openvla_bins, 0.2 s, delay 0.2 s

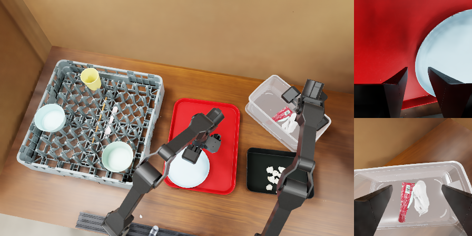R 511 -41 1104, 42 -8 91, 63 74 -23, 86. L 84 115 1152, 0 38 92, -46 82 -34, 35. Camera 1158, 0 -39 -92

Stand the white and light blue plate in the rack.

128 128 128 128 128 128 254 128 131 135 128 128 128 102
